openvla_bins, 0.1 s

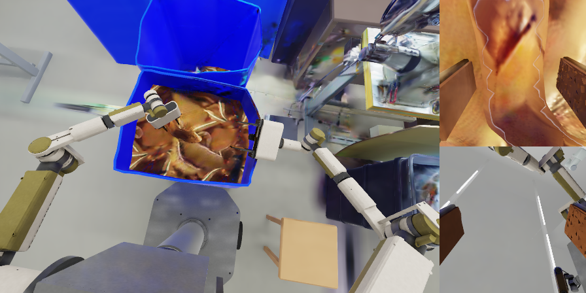R 63 -43 659, -95 -16 -26, -20 97 14, 84. L -263 -115 983, 1 27 96, 84 -52 14, 66. Camera 816, 0 -27 -96

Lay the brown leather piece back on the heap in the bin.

128 128 128 128 128 128 255 128 128 128 128 128 128 206
